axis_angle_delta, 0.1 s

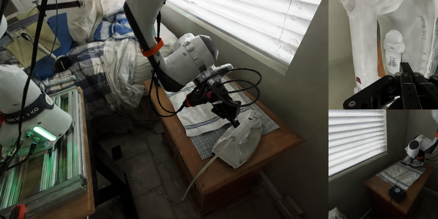R 588 -270 345, 21 -67 -71, -20 68 -71, 0. Camera 276 -504 832, 18 65 -73, 90 -42 -15

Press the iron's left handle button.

position: 0.1 1.5 4.2; rotation: 0.91 0.42 0.06 8.0
